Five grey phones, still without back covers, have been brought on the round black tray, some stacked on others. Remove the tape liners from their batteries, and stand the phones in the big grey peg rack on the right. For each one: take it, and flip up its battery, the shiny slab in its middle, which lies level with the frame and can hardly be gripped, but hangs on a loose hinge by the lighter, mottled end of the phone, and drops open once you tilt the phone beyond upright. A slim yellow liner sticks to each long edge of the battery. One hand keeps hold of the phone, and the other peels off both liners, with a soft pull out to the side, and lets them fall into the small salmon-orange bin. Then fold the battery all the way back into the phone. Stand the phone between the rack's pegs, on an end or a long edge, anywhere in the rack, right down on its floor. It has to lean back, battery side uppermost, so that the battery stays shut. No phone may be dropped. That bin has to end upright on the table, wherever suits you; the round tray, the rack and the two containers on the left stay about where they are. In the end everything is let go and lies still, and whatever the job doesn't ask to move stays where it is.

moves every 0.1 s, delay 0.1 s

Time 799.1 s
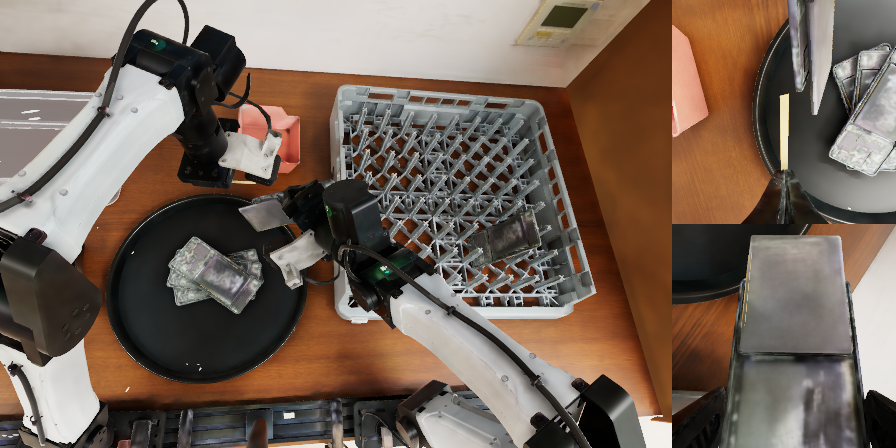C565 R507651324457562566444424534073 L478647331517598505488507401001

L509520535494481479499
L510518535494480478499
L513515534494480477499
L514514534493480476499
L514514534492480476499
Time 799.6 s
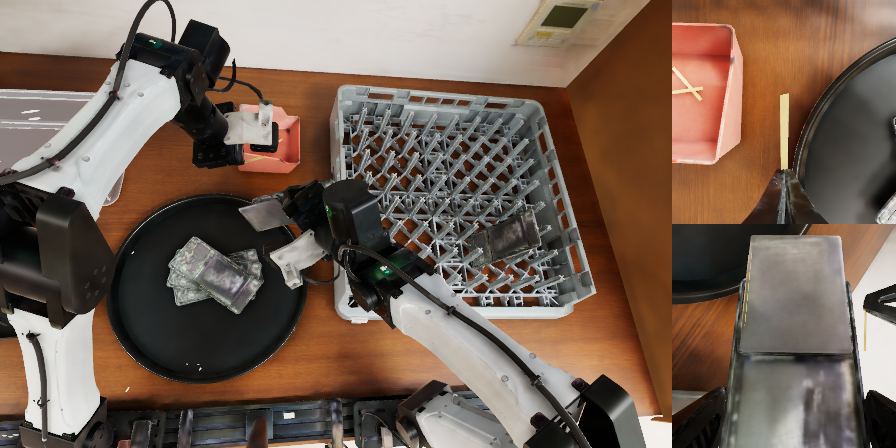C565 R507651324457562566444424534073 L482656346537593509510505401001

L512515534492480476499
L512515534492480476499
L508508521492485482499
L507507518492486483499
L507504521494487483499
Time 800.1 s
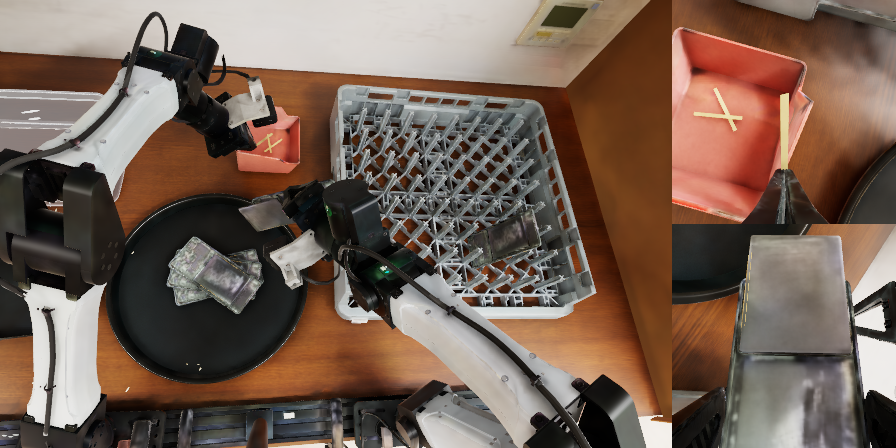C565 R507651324457562566444424534073 L486664359555582515531497405001

L506506522494487484499
L502507512493490488499
L501505511494491489499
L502502511495492489499
L500506510494492490499
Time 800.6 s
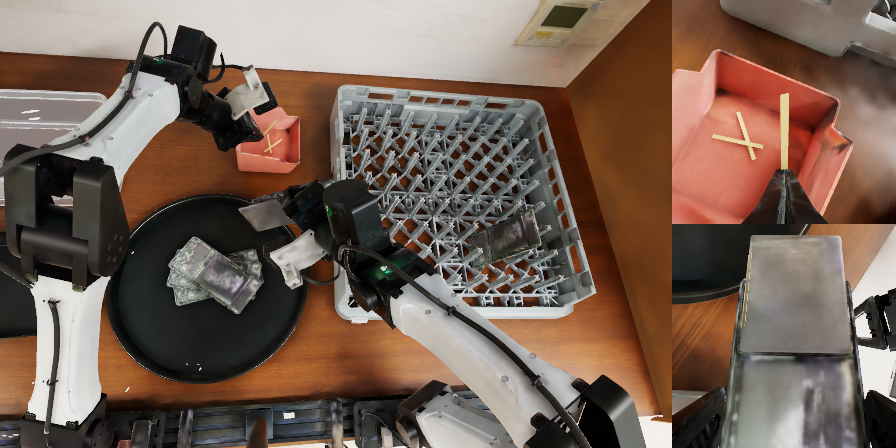C565 R507651324457561566444424534073 L489665367563574521540491409001

L499509508494493491499
L498508508495493492499
L498507507495494492499
L498509506494494492499
L497512505493495493499
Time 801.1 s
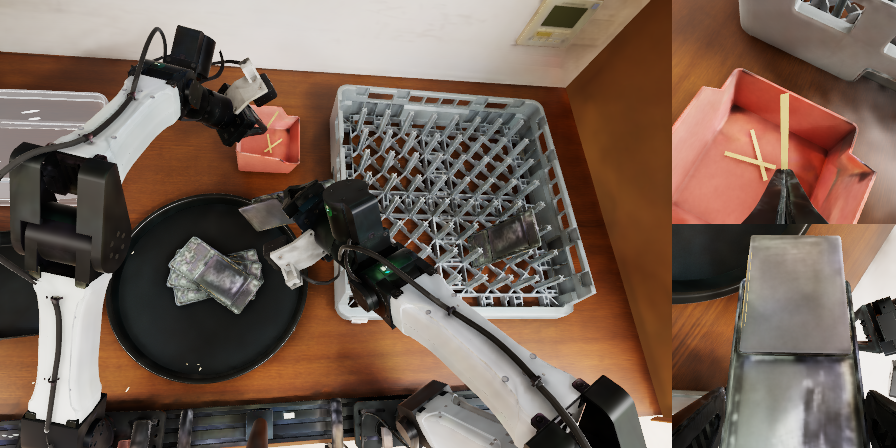C565 R507651324456561566444424534073 L490666371567570525545488412001

L496510502494496494499
L496506502495497495499
L496501502497497496499
L496501501497498496499
L496501501498498497499
